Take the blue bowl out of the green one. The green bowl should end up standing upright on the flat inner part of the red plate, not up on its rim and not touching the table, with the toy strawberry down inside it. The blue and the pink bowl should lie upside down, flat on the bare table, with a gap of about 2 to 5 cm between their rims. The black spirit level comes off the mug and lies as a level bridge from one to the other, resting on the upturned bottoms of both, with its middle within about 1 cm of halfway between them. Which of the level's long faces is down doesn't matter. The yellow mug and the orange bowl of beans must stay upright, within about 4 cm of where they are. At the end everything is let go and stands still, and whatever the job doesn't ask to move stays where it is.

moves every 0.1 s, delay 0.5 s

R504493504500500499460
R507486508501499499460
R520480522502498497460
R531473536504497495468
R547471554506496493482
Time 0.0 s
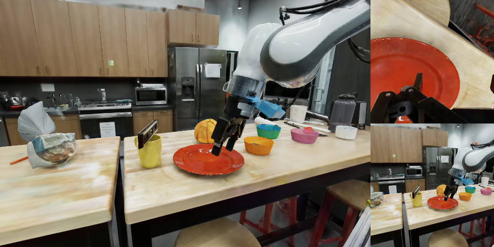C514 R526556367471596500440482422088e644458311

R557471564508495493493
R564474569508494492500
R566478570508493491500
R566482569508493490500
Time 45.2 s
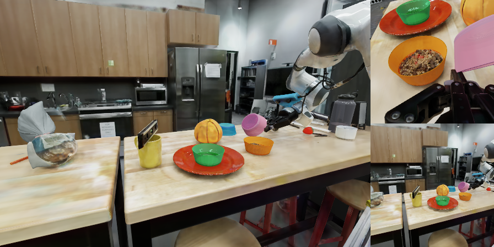C514 R593563446414539467473520594001e614470376

R493504500494500502499
R492505500494500502499
R494506500494500501499
R496506501495500500499
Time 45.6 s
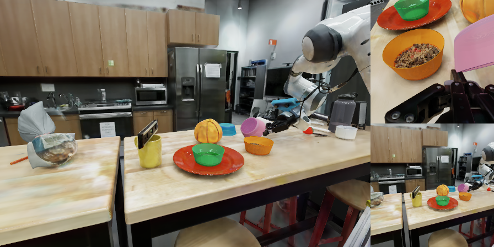C514 R593565447414539467473520594001e613472379

R498504502496500499499
R499501502
R500498502
hold
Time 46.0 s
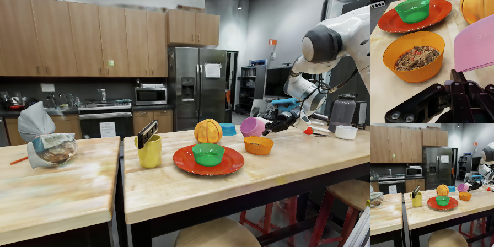C514 R591565446413537466472521594001e612473380

hold
hold
hold
R500500499501500500540
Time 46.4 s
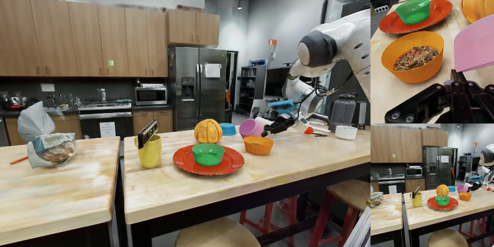C514 R591566447414536464472525593001e612475382

R500500499501500500540
R500500499501500500540
R500500499501500500538
R500500499501500500526
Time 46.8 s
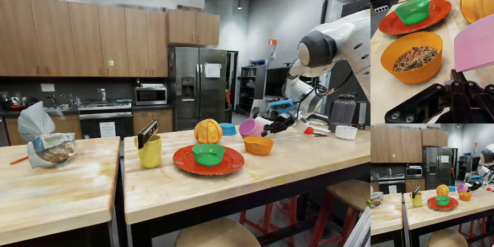C514 R591566447414536464472525593001e612475382

R500499498501500500513
hold
R500499498
R500499498
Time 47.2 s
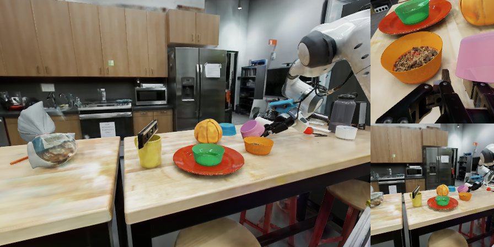C514 R591566447414536464472525593037e612475382

R500499498
R500499498
R500499498
R500499498
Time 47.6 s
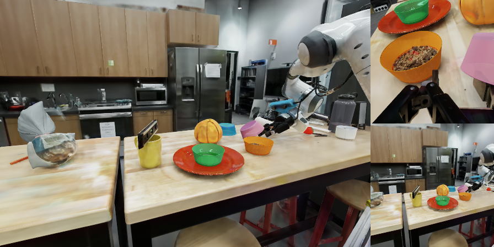C514 R591566447414536464472525593050e612475382

R500499498
R503503499505499500500
R506507500509497500500
R510512502514495498500
R514515502517493497500
R518516502518491495500
R520516502517490494500
R523510504512493495500
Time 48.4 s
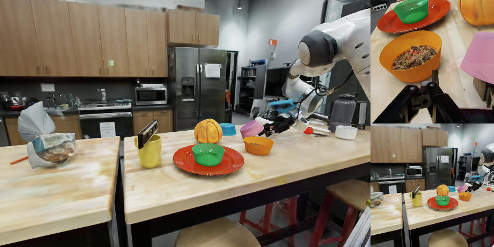C514 R591566447414537465472522593050e612475381

R526505505506495496500
R530502507502496497500
R535500509500497497500
R534488510500497496500
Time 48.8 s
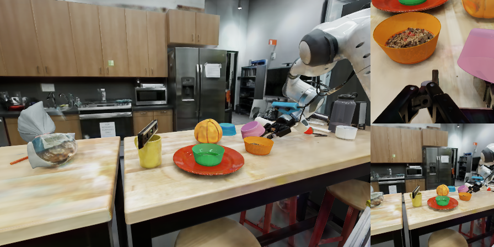C514 R595571450417546469467504594050e612474381

R531477510500496495500
R524461508500495493500
R518447505500496491500
R512442502499497491500
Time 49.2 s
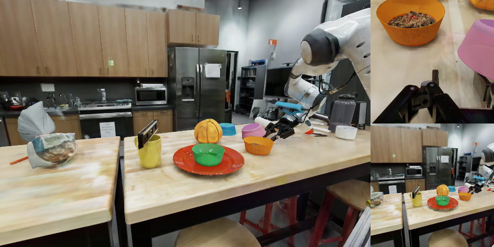C514 R601572452418549471466498594050e614474381

R507441500499498491500
R503459497498498493500
R502478496496498494500
R501494496495499495500
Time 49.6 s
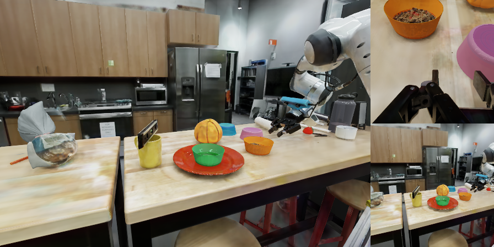C514 R609564455420553472464496593050e617472379

R502503497495499496500
R502505497495498496500
R502505497495498496500
R501505498495499496500
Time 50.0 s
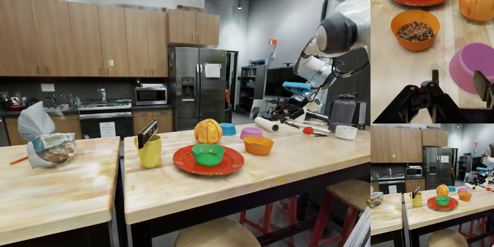C514 R610549455422557473464494593050e620467373

R502504501497499497500
R502503502498499498500
R503502503
R502501503
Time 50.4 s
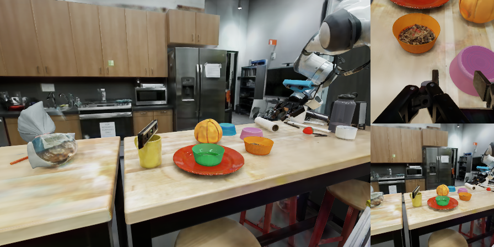C514 R610548455423558472463496593050e620466372

R502501502
hold
hold
hold
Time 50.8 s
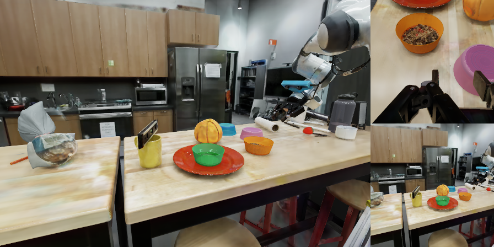C514 R610549454425559470463500593050e619467373

hold
hold
hold
hold
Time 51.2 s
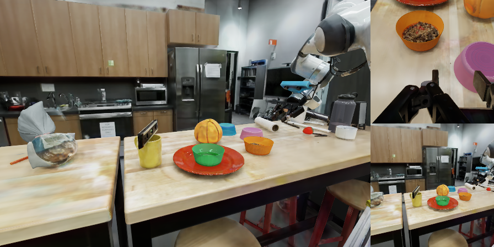C514 R611550455426559469462501593050e618468374

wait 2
R498498500
R498499500
R498499500
R498499500
R501492501500501499520
R504485503500502497520
R515480507498505491520
R525476511495509485508
R541478516493514477500
R551482522492519471500
R559490526492523466500
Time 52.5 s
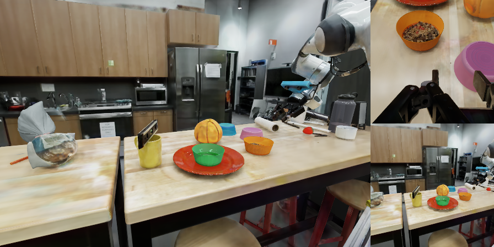C514 R611549455426559470462500593062e619468374

R563495529493526464500
R564502531494528463500
R564506532496530463500
R565512533498532464500
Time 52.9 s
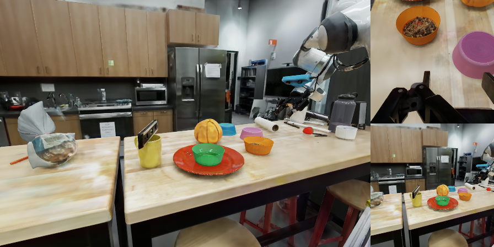C514 R621543459434570473473511596070e620467373

R567517533499533464500
R563522531500531467500
R559526528501529469500
R549530523502524474500
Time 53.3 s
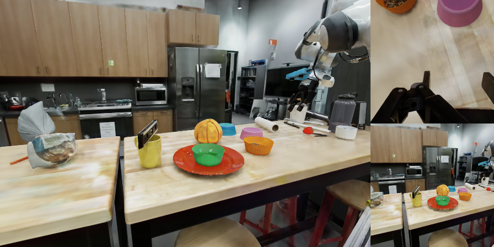C514 R640542467455588484506521598070e619467372

R541531518502520478500
R528528511502513484500
R519524505501509489500
R511514502500505492500
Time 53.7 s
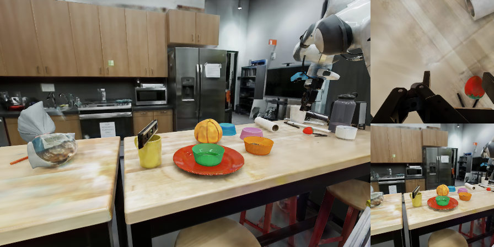C514 R657545476477597495538514591070e617468373

R507507500500504495500
R504501500501503496500
R504500500501502496500
R503500500501502496500
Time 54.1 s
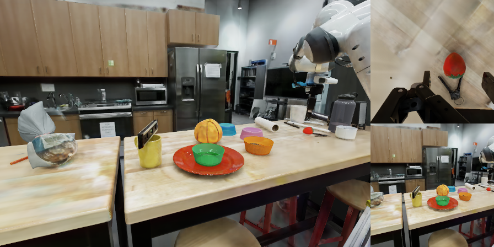C514 R668554481495600500556503583070e612471378

R502500500500502496500
R502501500500502497500
R502501500
R503502500
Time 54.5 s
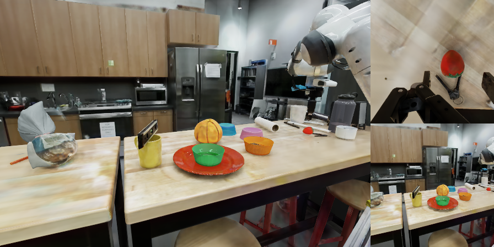C514 R669556481497600500558502582070e611472378

R503502499
R502501499
hold
hold
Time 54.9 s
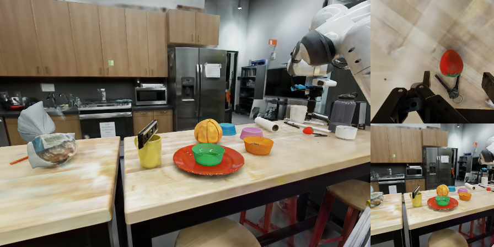C514 R669556482499600501559500581070e610472378

hold
hold
R500506501
R501513502
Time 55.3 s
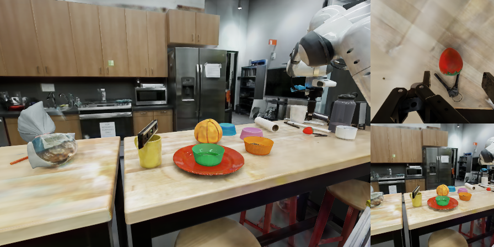C514 R670556481500600500559500581070e610473378

R502525503
R502536504
R501543505
R501545506
R500538507502499503500
R499530507502499504500
R498518507503499504500
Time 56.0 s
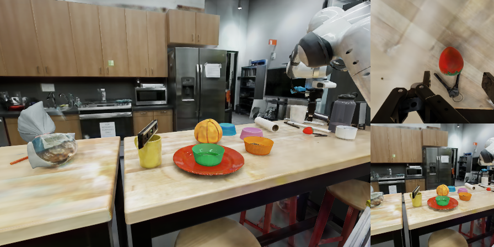C514 R670560481501600499559500580070e609474379

R497509507503498505500
R497504507503498505500
R496503507503498505500
R496503507503498505460
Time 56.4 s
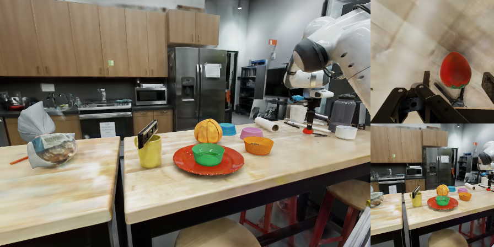C514 R671572481504600497560500580070e608476382

R496503507503498505460
R497503506503498505460
R499502505502499503460
R499500503501499502460
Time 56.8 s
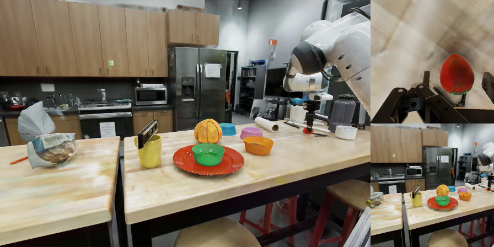C514 R672573481505600497560499580070e608477383

R498500503501499501460
R497500502500500501460
R497500502
R498500502
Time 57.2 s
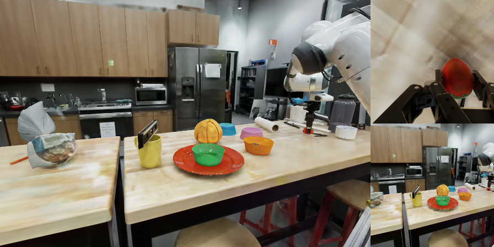C514 R671574482501600500559500581043e608477384

R498500501
hold
R496493498500500500490
R493486496
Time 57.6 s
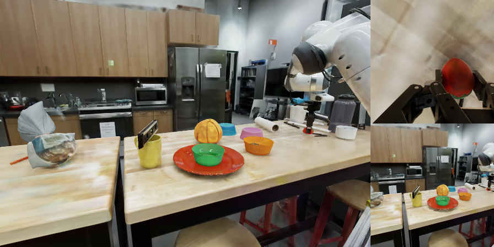C514 R671574482501600500559500581043e609477384

R480476489500497500490
R468466481500495500490
R449459468499492500490
R436458454498490501490
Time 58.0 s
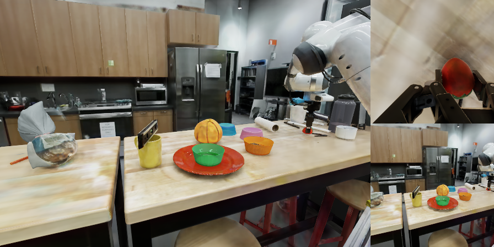C514 R671574483500600500559500581043e608477383

R425464443498490502490
R426471441499490503490
R440486449499492504490
R449498456499493506490
R457505462499494506490
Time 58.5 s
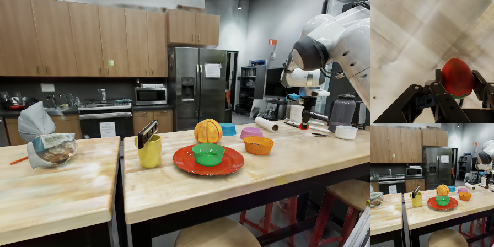C514 R661564481503600501552497585043e606472375

R449503460499492504490e481493460
R437500456498490502490e452502457
R427496453499488499490
R429490450500488495490
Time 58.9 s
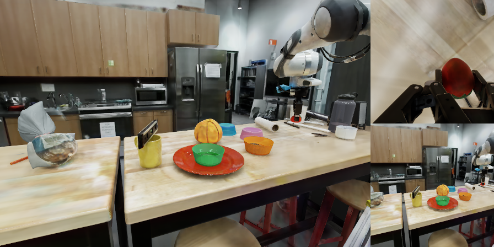C514 R642554469504600501544497590043e607461356

R433487447501488492490
R435487446501487492490
R437489445502487493490
R438491446502488495490e457525434
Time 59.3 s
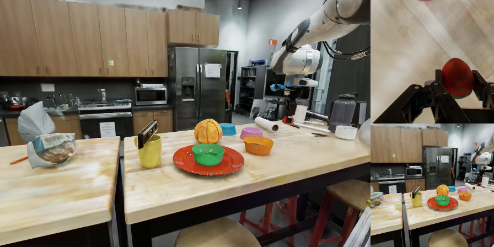C514 R625554461494600500537502593043e607458346

R438493447501488497490e467525437
R438494448501488497490
R438495449501488498490
R437496450502488498490
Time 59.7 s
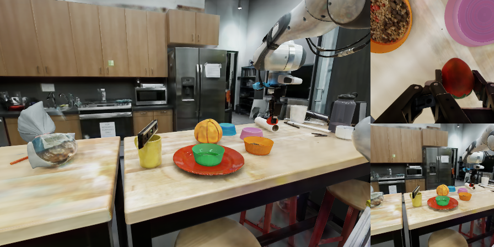C514 R597551446497600499521501598043e589462329

R436498450501488498490
R435501451501489498490
R434503452501490498490
R433505454501491499490
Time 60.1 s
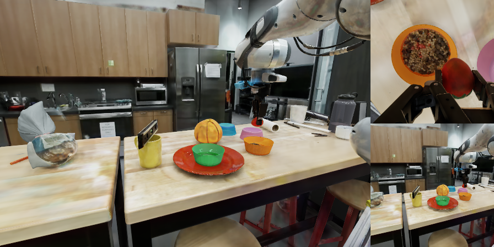C514 R574549432499600499508501600043e581468314

R431505455501491499490
R433510457501491499490e496513480
R436514460501492499490e494512485
R453524471501495499490
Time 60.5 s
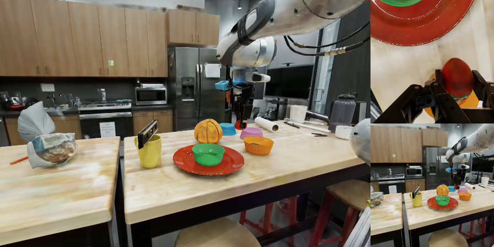C514 R554549420499600500493500600043e580471303

R469531481502498499490
R487530493
R499526501502503499490
R506515506502504499490
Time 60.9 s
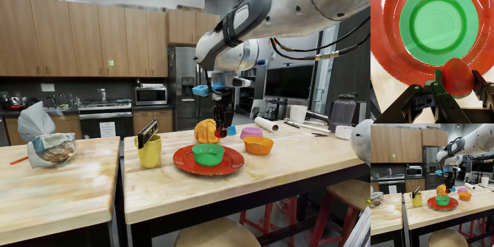C514 R529554404499600499478501598043e580475296

R508507507502504500490
R507500506502504500490
R506498504502503500490
R506498503502503500490
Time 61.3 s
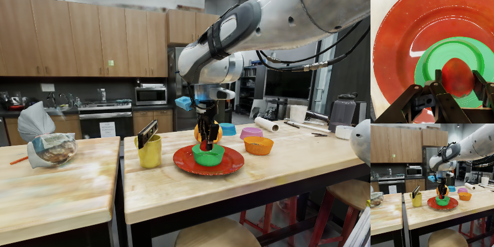C514 R519564397500600499473501596043e578477295

R506498503502503500490
R506498503502503500490
R506498501
R504498500
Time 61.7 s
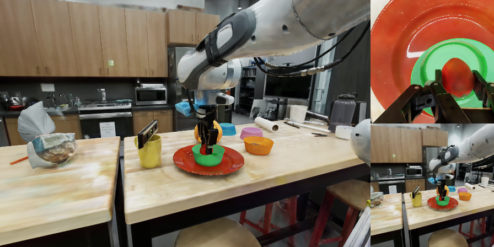C514 R519566398500600499474501596043e576478296

R502499498
R500499497
R499500498
hold
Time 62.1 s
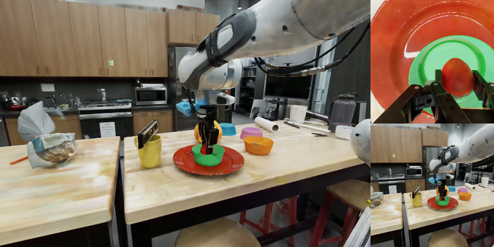C514 R521566399500600500475500597043e576478295

hold
hold
hold
R499507501
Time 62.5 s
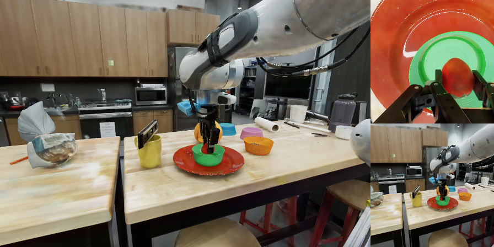C514 R521565399500600501476499597043e577478294

R497514502
R497520502
R497524502
R498519503
R498512503
R498505503499498500514
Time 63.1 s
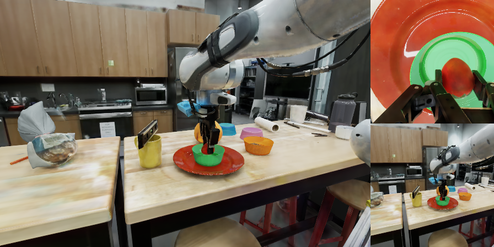C514 R521566399499600501477499597043e577479294

R498502503499498500511
R497502502499498500511
R497502502499498500508
R497502502
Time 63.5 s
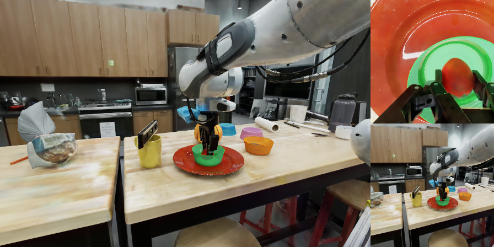C514 R521571399500600501477499597043e576479294

R497501502
R496500501
R496498501
R497498500
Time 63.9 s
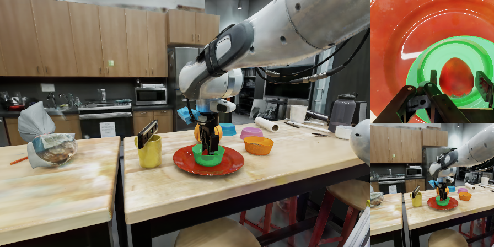C514 R521571399500600501478499597054e575479294

R498499499
R500500498
R501491498
R501483498
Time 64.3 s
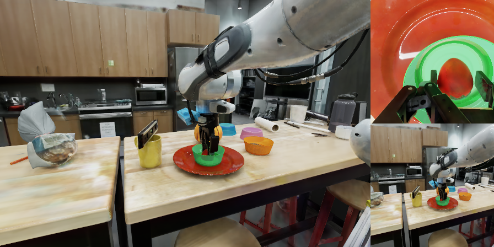C514 R521572400500600501476499597054e575480295

R500465497
R500451496499499500500
R489441490500490499500
R479438484500481497500
R462440476501470496500
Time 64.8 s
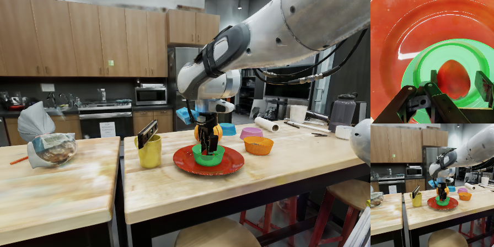C514 R520571400500600501476499597054e575479295

R451443472500463496500
R442446470499458497500e515473533
R438449470498455498500e512472543
R435452472497453498500
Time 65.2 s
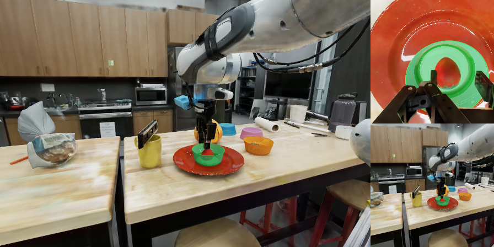C514 R515557399497600501469498595054e576478296

R434454475497453498500
R439459480497455498500
R443464483499458498500
R454476489500464498500
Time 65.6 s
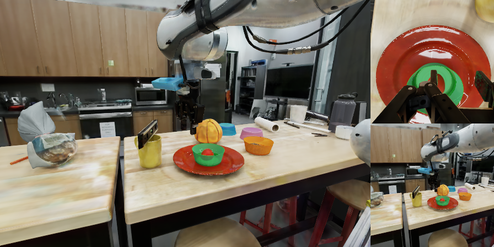C514 R498543390499600503434497575054e577476299

R463487493502470497500
R478499498503479496500
R489507503504487496500
R497509505504494495500
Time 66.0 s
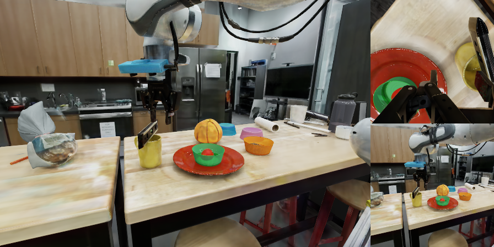C514 R476532382497600499407498536054e574474311

R502509505505497495500
R503506504505499495500e496503501
R503505504505500496500
R503504504505500496500
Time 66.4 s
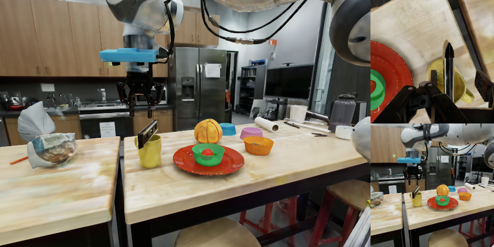C514 R466529380496600496401496511054e569476318

R504503505504501496500
R502502504504501497500
R501501502502501498500
hold
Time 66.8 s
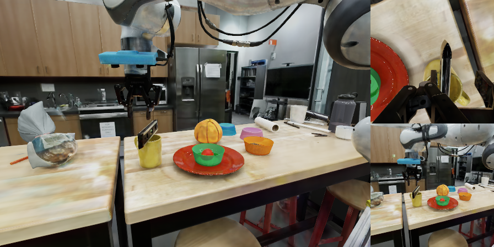C514 R465531380497600496400497508054e568476319

hold
hold
hold
hold
